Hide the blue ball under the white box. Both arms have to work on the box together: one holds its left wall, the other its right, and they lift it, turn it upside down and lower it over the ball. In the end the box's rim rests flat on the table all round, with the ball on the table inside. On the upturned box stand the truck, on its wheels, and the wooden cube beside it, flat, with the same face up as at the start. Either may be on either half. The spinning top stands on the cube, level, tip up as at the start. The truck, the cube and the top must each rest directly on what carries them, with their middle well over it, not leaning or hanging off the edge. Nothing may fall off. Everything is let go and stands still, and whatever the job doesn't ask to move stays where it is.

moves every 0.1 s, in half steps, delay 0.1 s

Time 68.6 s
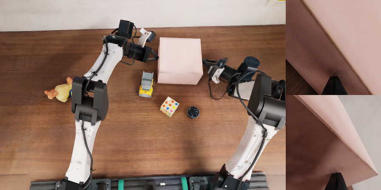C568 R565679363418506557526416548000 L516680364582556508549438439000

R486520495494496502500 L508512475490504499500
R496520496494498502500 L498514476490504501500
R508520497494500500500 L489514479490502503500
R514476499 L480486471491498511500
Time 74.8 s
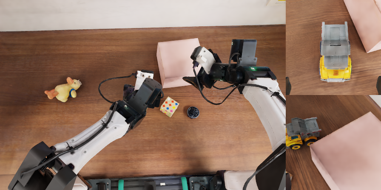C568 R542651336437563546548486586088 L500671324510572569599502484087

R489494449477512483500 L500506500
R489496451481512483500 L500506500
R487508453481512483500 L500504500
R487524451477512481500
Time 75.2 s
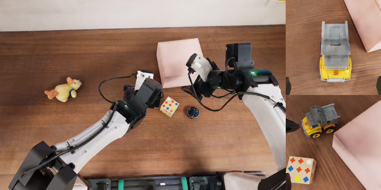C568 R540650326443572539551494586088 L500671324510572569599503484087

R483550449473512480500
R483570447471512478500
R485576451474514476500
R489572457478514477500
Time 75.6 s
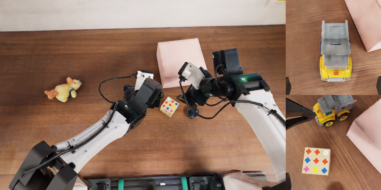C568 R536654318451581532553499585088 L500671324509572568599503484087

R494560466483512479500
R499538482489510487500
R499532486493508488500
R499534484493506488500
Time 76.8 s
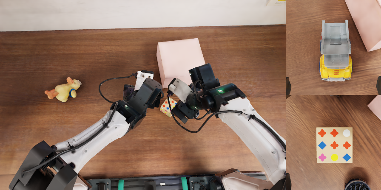C568 R533668308468592523560501580088 L500671324509572568599503484087

R500516494
R500516494
R500516494
R498514496
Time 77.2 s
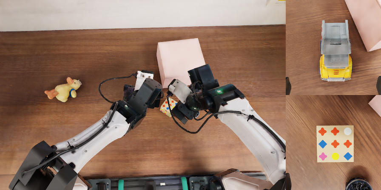C568 R533668308469592523560501580088 L500671324509572568599503484087

R498512496
R500510498
R500510498
R500508500
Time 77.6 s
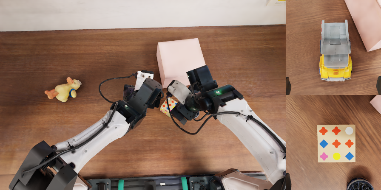C568 R533669307470593523560500580088 L500672324509572568599503484087

R500506500
hold
hold
hold
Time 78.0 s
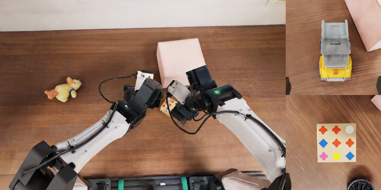C568 R533670307471593522561501580088 L500672324509572568599503484087

L505524514
L510548527
L510562537
L504558538
L498530530
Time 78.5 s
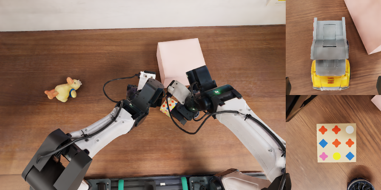C568 R533670307471593522561501580088 L503680328510573568599502483087

L502518532
L506508538506500498500
L507512540
L502508528
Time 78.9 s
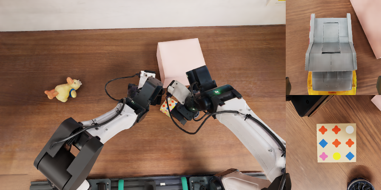C568 R533670307471593522561501580088 L503685332509574567599502484087

L502504526
L504498528
L504500528
L502502526
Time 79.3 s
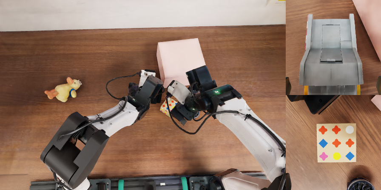C568 R533670307471593522561501580088 L503688334509574567599503484087

L502502526
L502502526
L502500524
L501496520
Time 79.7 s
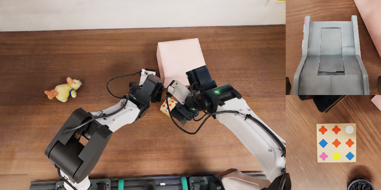C568 R533670307471593522561501580088 L504690336509574567599503484087

L501492516
L501488516
L501488516
L501488516
L501490514
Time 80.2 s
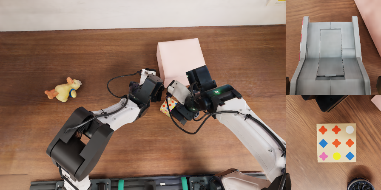C568 R533670307471593522561501580088 L504691337509574567599503484087

L499492510
L498496506
hold
hold
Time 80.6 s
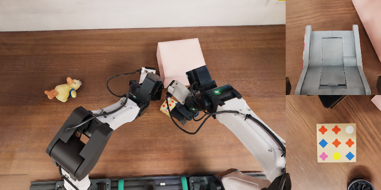C568 R533670307471593522561501580088 L504690338509573568599503484087

hold
hold
hold
L500500500500500500460
L500500500500500500460
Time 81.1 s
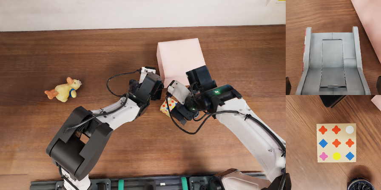C568 R533670307471593522561501580088 L504690338509573568599503484077

L500500500500500500460
L500500500500500500460
L500500500500500500460
L500500500500500500460
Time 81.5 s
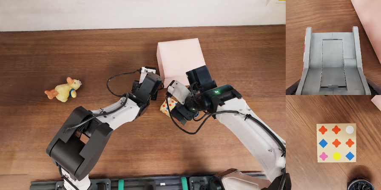C568 R533670307471593522561501580088 L504690338510573568599502484053

L498472502
L498442506
R492518505 L495414510502496500490
R487538511 L493386516508496495490
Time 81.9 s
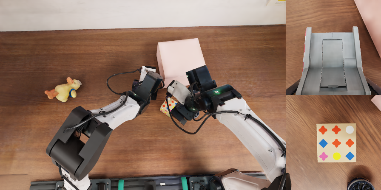C568 R533670308470593522560500580088 L503689338507576565599505484053

R486544505 L495384520511496491490
R488548501 L489380521513494491490
R488544505 L483386515510492493490
R490542505 L483394511508492495490
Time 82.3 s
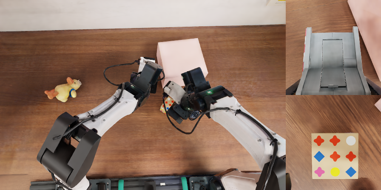C568 R530677310470593523560500580088 L501677340506575565599505486053

R492538501 L483392511510492493490
R492530501 L482398507512492493490
R494526500 L480408503510492493490
R498522500 L482416503510494493490
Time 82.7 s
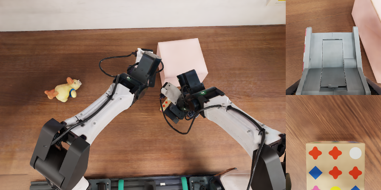C568 R528683311469593522560501580088 L499666342504576565599505488053

R498520498 L484424501510494493490
R500514498 L488438501510494493490
R500516498 L494448498510496495490
R498518500 L496456496508496495490
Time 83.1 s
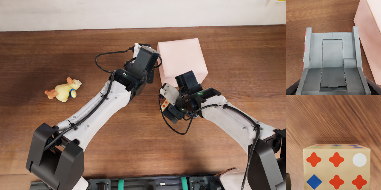C568 R528685312469593522560501580088 L497661342504575566599504489053

R498522500 L494458496508496495490
R498522498 L494458496508496495490
R500520500 L496460496508496495490
R498520500 L496464498508496495490
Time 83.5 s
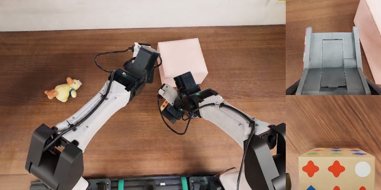C568 R527688312469593522560501580088 L497659342504575566599504489053

R500514500 L496476500506496498490
R502510496 L496492500
R504506496
R504504498
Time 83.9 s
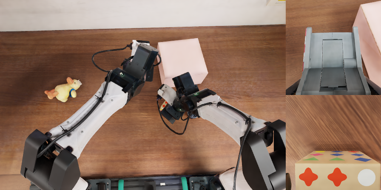C568 R526689313469593521560501580088 L497655342505572569600503491053

R504504498
R502504498
R502504498
hold
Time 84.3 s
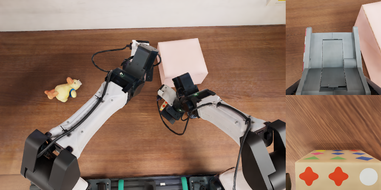C568 R526690312469593521560501580088 L497655342504572569600503491053

hold
hold
hold
hold
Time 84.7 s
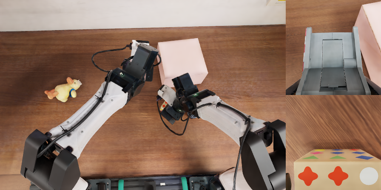C568 R527690312470593522560501580088 L497655342504572569600503491053

R500500500500498500460
R500500500500498500460
R500500500500498500460
R500500500500498500460
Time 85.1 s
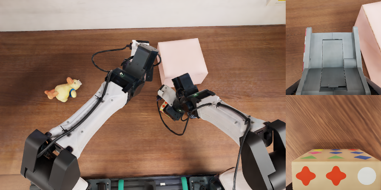C568 R527690312470593522560501580055 L497655342504572569600503491053

R500500500500500500460
R500500500500500500460
R500452502
R500404504
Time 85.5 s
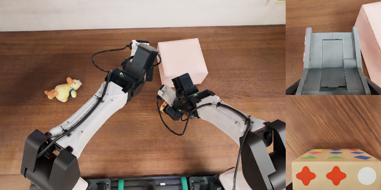C568 R527690312471593521560501580055 L497655342504572569600503491053

R497358516
R487322541519500509490
R485358545523500511490
R502376558521508509490
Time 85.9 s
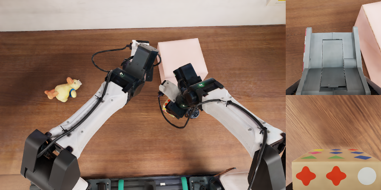C568 R528674310473595515560504580055 L497655342504572569600503491053

R520384567512516505490
R530398588512522503490
R535428602512526503490
R538458592504526502490
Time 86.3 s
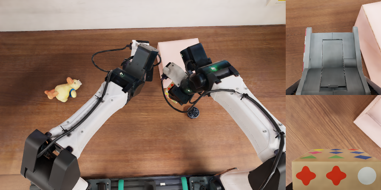C568 R530659320472594522565501576055 L497655342504572569600503491053

R530472566502520502490
R529468570506522502490
R531466576506524504490
R538468590508528503490
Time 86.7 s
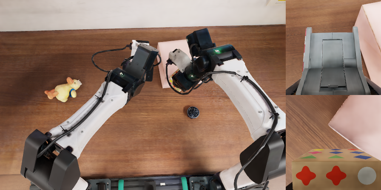C568 R534658331475594523572502569055 L497655342504572569600503491053

R533474570506524502490
R534478566504524502490
R539478574504524502490
R546478587506528502490
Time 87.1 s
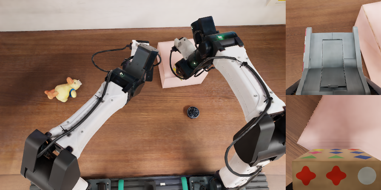C568 R539657342478594526580502561055 L497655342504572569600503491053

R538480568506524502490
R540488564506524502490
R542492561506524502490
R546494563506524502490
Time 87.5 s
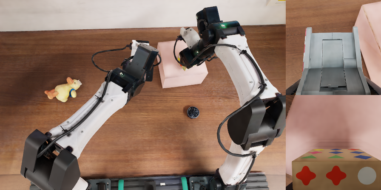C568 R544658352481594529586501552055 L497655342504572569600503491053

R544496555504522502490
R531488538506516502490
R522492529506512502490
R518494523508510501490
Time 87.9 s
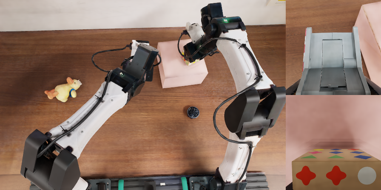C568 R549662359484594529590502545055 L497655342504572569600503491053

R518498525508510501490
R521504521506510500490
R521510515502508500490
R519516511500508500490
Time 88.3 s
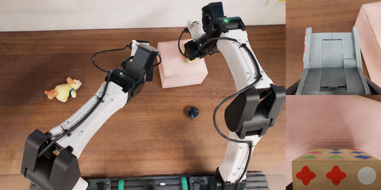C568 R549662362484593533591500542055 L497655342504572569600503491053

R519518509498508500490
R519516509500508500490
R519512509500508500490
R516506505500508500490
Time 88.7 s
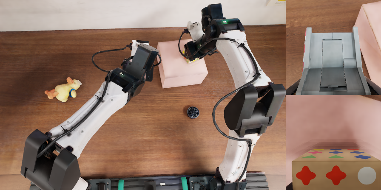C568 R550665363485593533591501541055 L497655342504572569600503491053

R516504503500506500490
R516504503500506500490
R516504503
R516504503
R514504503
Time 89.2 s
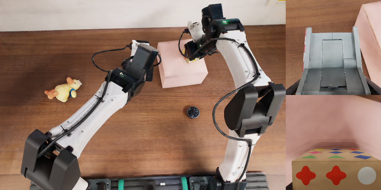C568 R550665363485593533591501541055 L497655342504572569600503491053

R514504501
R512504501
R512504499
R510504499
R508504499
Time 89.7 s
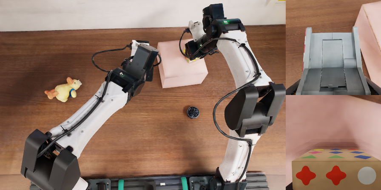C568 R551665363484593534592501540055 L497655342504572569600503491053

R508504499
R506504500
R506504500
R506504498
R504504498
R504504498
R504504498
R504504498
R502504498
R502504498
R502504498
R502504498
R500504498
R500504498
R500504498
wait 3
R500502498498500500533
R500504498498500500533
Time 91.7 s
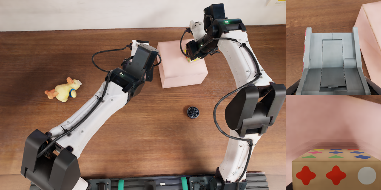C568 R552665363485593534592501539058 L497655342504572569600503491053

R498502500500500500526
R482486503504496504500
R474478504507494508500
R476478506507494508500
